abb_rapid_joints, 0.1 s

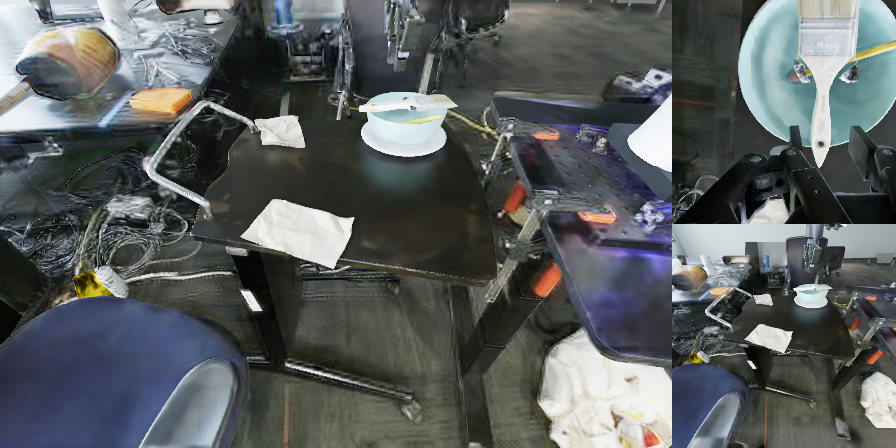R joints -7 13 -20 -144 12 157 -58, 412 -226 166, 1 -1 -100, -32 95 -2, 40. Camera 439 463 386, 10 -71 -70, -99 -13 -1
MoveAbsJ [-7.1,13.1,-19.7,-143.8,12.5,157.4,-57.8], vmax, fine, tool0;
g_MoveTo 39.6;

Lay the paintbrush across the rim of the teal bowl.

MoveAbsJ [-4.8,2.2,-23.4,-145.2,2.8,147.8,-50.1], vmax, fine, tool0;
g_MoveTo 40.0;
